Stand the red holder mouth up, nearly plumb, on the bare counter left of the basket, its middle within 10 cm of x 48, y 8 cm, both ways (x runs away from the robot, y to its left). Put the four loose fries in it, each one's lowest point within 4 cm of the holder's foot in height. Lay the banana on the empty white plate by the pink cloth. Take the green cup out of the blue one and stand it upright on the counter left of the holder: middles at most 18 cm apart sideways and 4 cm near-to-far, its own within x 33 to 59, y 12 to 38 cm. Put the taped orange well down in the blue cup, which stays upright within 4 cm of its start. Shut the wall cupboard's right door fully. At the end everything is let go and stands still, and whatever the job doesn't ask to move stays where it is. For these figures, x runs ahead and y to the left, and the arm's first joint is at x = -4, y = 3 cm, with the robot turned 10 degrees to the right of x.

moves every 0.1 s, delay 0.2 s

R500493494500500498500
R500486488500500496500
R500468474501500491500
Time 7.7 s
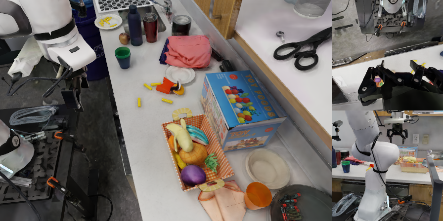C552 R438626355496600499493501600089e321541344

R499451460501500487500
R498437449501500483500
R495431444500500482500
R492430444500499482500
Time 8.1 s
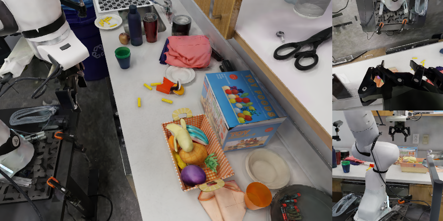C552 R439619349504600500494500600089e317543343

R490431445500499483500
R491433446500499484500
R491434446499499484500
R492436445499499485500
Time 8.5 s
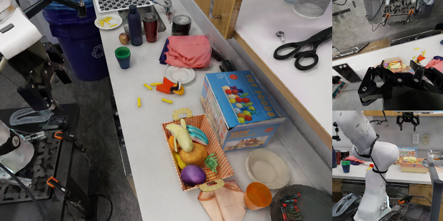C552 R439600334523597502495499600089e305550342

R492437444499499485500
R492440441499500485500
R493442439499500484500
R493445436499500484500
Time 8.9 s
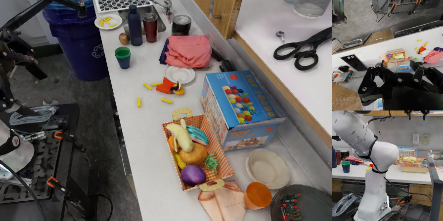C552 R438582319540592503495499600089e299555341

R494447434499499484500
R493450431499499484500
R493452430499499483500
R495458437499499485500
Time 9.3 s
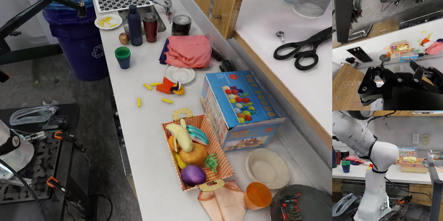C552 R436566301554584503496499600089e296557339

R496464446499499487500
R498467454500498488500
R500475468499498491500
R500475468500498491500
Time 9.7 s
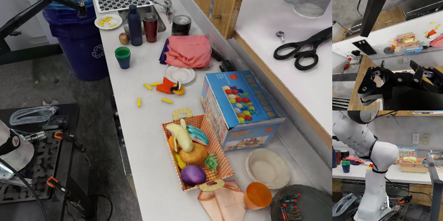C552 R433555282566575502497500600089e296558335

R500473465500498490500
R499470460500498489500
R500475467500498491500
R502474466500498491500
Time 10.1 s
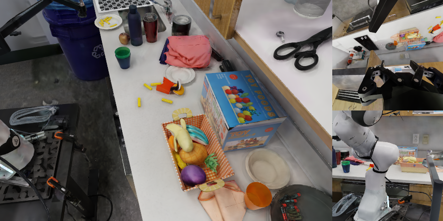C552 R432550272572569502497500600089e296559331

R504472465500498490500
R504469460500498489500
R504475466500498491500
R507475466500499492500
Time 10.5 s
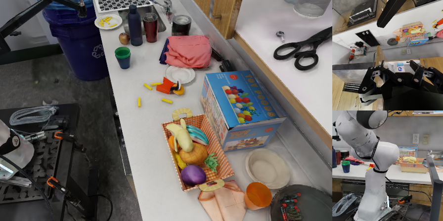C552 R431543262578562503497500600089e297560326

R509476468500499492500
R510476469499499493500
R509478471499499493500
R509480475499499494500
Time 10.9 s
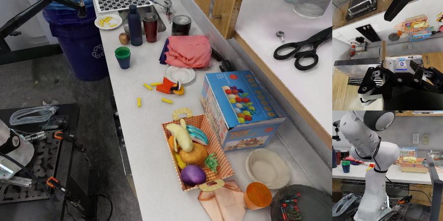C552 R431539254583556503497499600089e298561321

R507484480499499496500
R507486483499499497500
R506487484499500497500
R506488485499500497500
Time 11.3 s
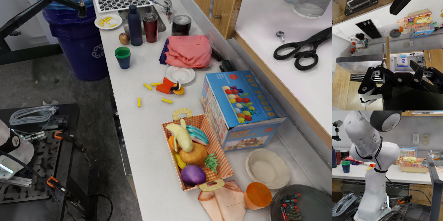C552 R432534247586551504496499600089e301561317

R506488485499500497500
R506489486499499497500
R506489486499499497500
R505490488
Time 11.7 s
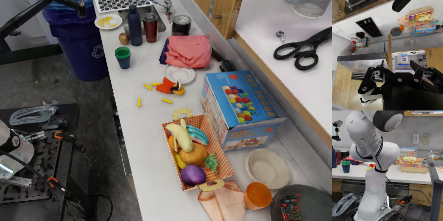C552 R433532244587549504497499600089e302561315

R505492491
R504493493
R504494494
R504494494
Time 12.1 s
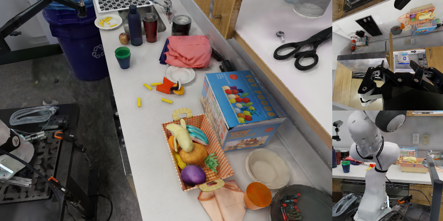C552 R433531242588547504496498600089e303561314

R504494495
R504495495
R503497496
R502498498
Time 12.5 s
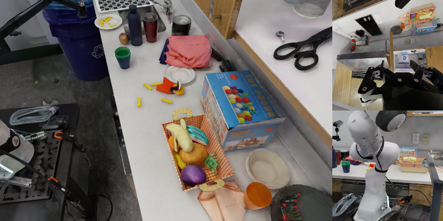C552 R434530242588547504496499600089e303560314

hold
hold
hold
R498501501
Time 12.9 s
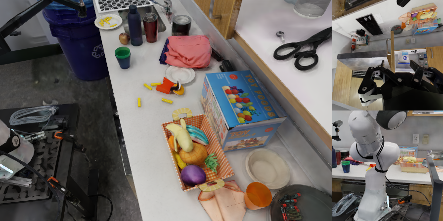C552 R435530241588547504496500600089e305559314

R498501501
R499501501
R499501501
R499501501
R499501501
R499501502
R499501502
R499501502
R499501502
R499501502
R499501502
R499501502
R500501502
R500501502
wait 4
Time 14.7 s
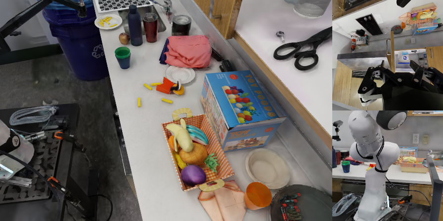C552 R434530241588547504496499600089e305559313

R507499501
R515500502
R529500503
R542500502500501499500
R543499499
R548501497500504499500
R550501495501504499500
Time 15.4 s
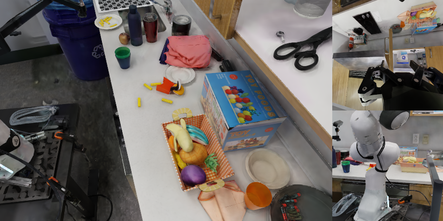C552 R440530243589546506493500600089e306559312

R545500494501505500500
R547500495501504500500
R549499496501505500500
R543497495501505499500
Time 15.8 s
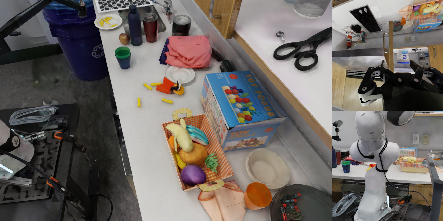C552 R453531245589545506493501600089e312556309

R531495508501503500500
R519494520
R510494523501502501500
R504496531501501501500
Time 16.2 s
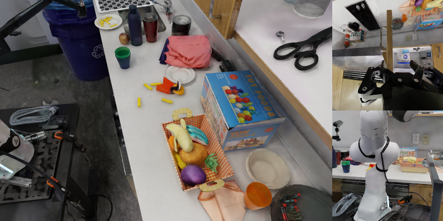C552 R464532247590544506493501600089e318554308

R500498538501501502500
R498500544501500502500
R498501534
R498501535501500501500
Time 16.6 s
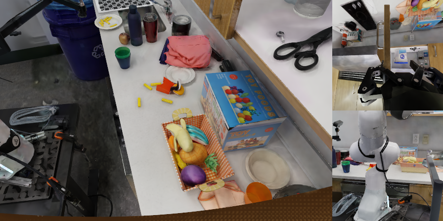C552 R466530258589545508491501600089e317553311

R499502537501500500500
R499502542501499500500
R499502532
R501502534501500501500
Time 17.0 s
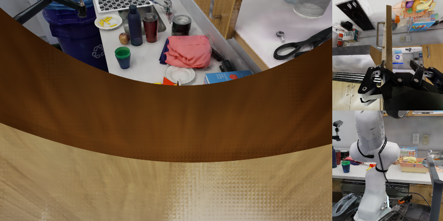C552 R466530270588547510488501599089e314553314

R503502536502500501500
R505501541502500501500
R504501531
R507501533501501501500
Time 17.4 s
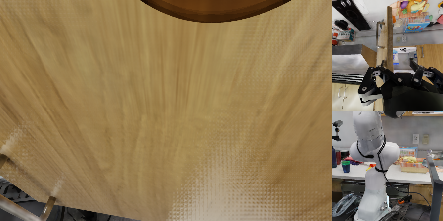C552 R466530282587547513484501599089e312553316

R508502534501501501500
R511502538501500501500
R509502528
R512501530501501501500
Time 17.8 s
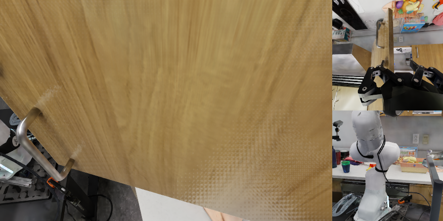C552 R468530294586549516482501598089e311552318

R515501532501501501500
R519500537501500501500
R518501528
R521500530501500501500
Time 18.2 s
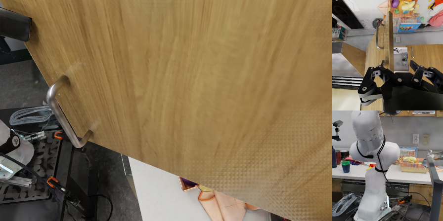C552 R470530303585549518479501598089e311552319

R525500532502500501500
R528499536502500501500
R525498528
R528498530501500501500
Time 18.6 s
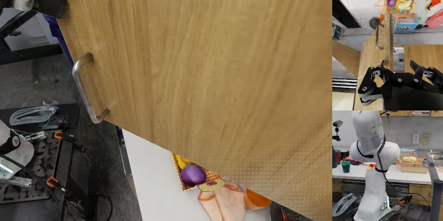C552 R474531314584551519477502597089e313550321

R530498531501500502500
R534496534501499502500
R529495526
R533494527502500501500
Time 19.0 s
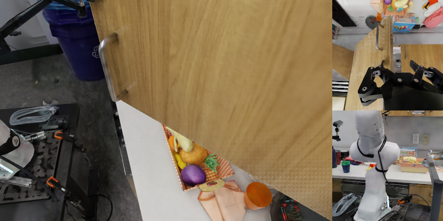C552 R480532325583552522473502596089e318547322

R536493527502500501500
R540492530501500501500
R535492523
R538492524501500501500
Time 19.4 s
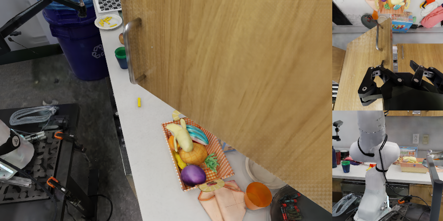C552 R487532334581553525470501595089e324544324

R541492525501500501500
R545492527501499501500
R539492520
R543493520501500500500
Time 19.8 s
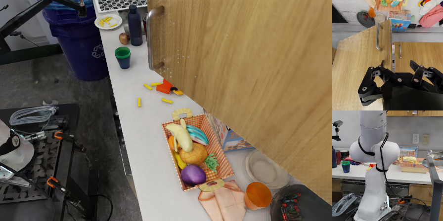C552 R493532342580554526468501595089e331541325

R546493520500499500500
R550492521500499500500
R542492515
R546493515498499500500
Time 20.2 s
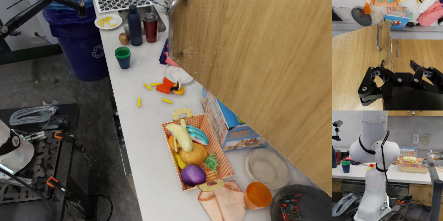C552 R503532351578555529465499594089e341539329

R547493515498499500500
R542493512
R541494512498499501500
R538494511498499501500
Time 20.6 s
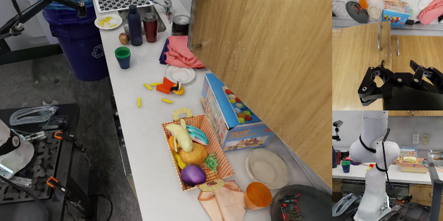C552 R513532356577555531463499593089e351537334

R533494509
R531494507498499501500
R527494506
R523494504
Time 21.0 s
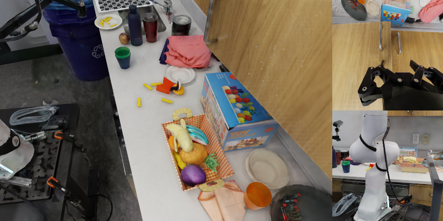C552 R521532360576556532462498592089e359537338

R521494503
R519495503497500501500
R518496502
R517496502
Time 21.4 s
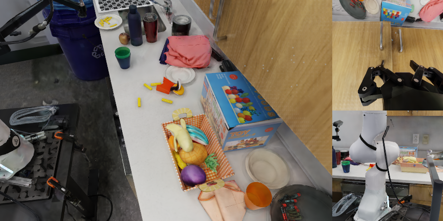C552 R526532362576556533461498592089e365537343

R517496501
R516496501498500500500
R513496500
R511497499
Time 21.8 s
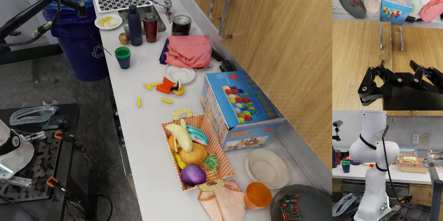C552 R529532363575557533460499592089e368538345

R509497498
R507497497
R507497497
R506498496
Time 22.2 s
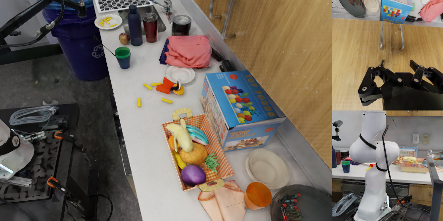C552 R530531364575557533460499592089e370538346

R506498497
R505499498
R504500499
R502500499
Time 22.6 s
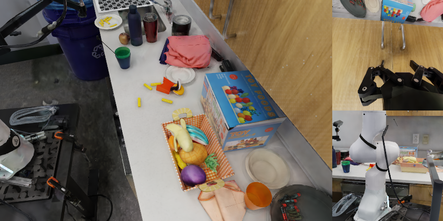C552 R531531363575557533460500592089e371539347

hold
hold
hold
hold
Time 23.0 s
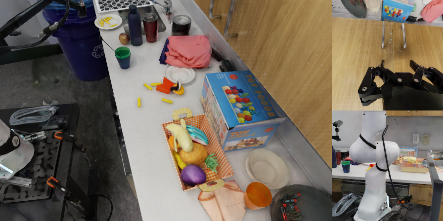C552 R532531363575558532460501592089e372539347

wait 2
R492503498
R484505495
R470510491
R457513488
R447515489
R443523491504501502500
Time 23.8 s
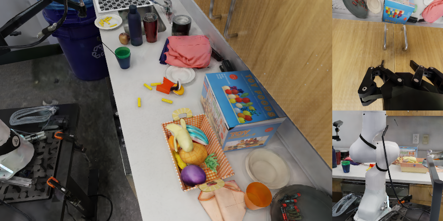C552 R531531361575558531461501592089e371539347

R443531493505503503500
R453530498504503503500
R464538502505507505500
R474545504506512507500
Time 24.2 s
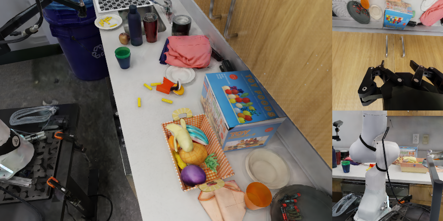C552 R519536355575559530463499593089e359537338

R482542504506512507500
R486546504506514508500
R488547503506515508500
R488541502505514507500
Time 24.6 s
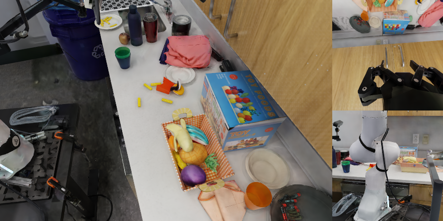C552 R514548354573563526473492596089e352537336

R489543501506515507495
R490545501506516508495
R491540501505515507500
R493543501505515507500
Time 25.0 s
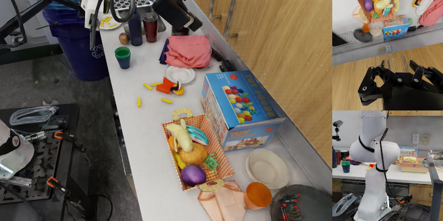C552 R513560353570569520488484598086e351537337

R494545501505516508500
R494541501505515507500
R495543501505515507500
R495544501505516508500
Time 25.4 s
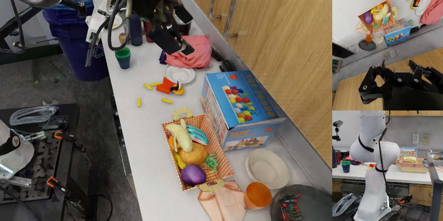C552 R513573351565574514504477597084e352536339

R495539502504515507500
R495542502504515507500
R495544502504516508500
R494539502504514507500
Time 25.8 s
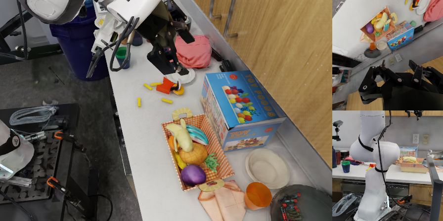C552 R513585350560579510521473594084e355536341

R494541501504515507500
R494543501505516508500
R494539502504514507500
R494542502504515508500
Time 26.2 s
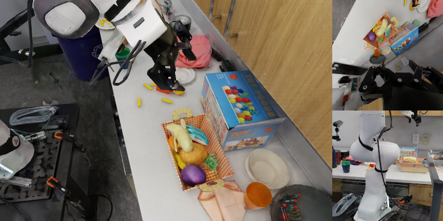C552 R513597349554584506537470588084e359537343

R493544502504515509500
R493539503504514508500
R492541503504514509500
R492543503505515510500
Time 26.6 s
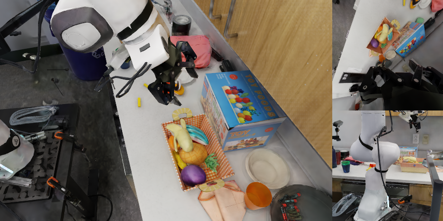C552 R513610347547588503553469579084e364537345

R492538504505514509500
R493540505506515510500
R494542506506516510500
R495537507506514509500
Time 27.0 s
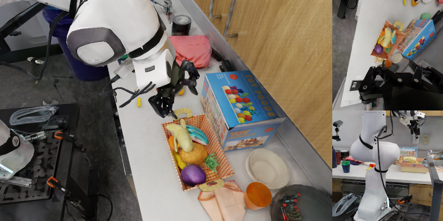C552 R512621345540592501564471571084e370538346

R496538507506515509500
R497539507506515510500
R497535507506514509500
R498532507505513509500
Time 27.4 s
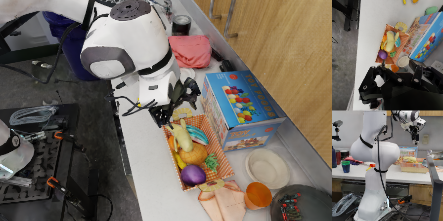C552 R511636344531595502578474557084e377540348

R499528507505512508500
R499523508504511507500
R499518508504509506500
R498514508503507505500
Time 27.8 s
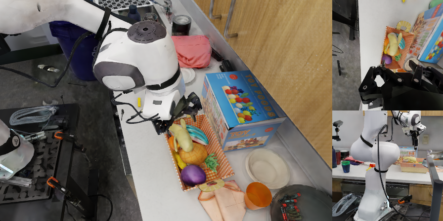C552 R511646344523597503586478545084e383543349

R497509509502506504500
R497507509502505503500
R497506510502504503500
R497506509502504503500
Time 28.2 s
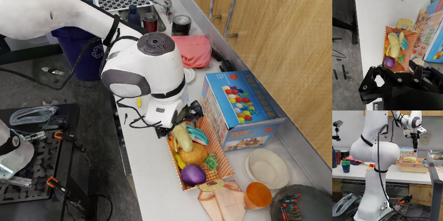C552 R511652343520598504590480539084e387545350

R496506509502504503500
R496505509502504503500
R496502509502503503500
R497499510501502502500
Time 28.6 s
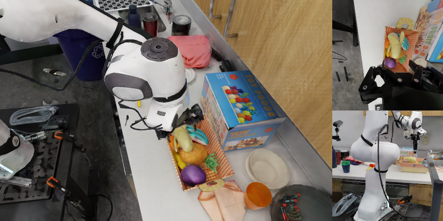C552 R511655343518598505592481535084e389546350

R497497510
R497496510
R496497510
R496497510
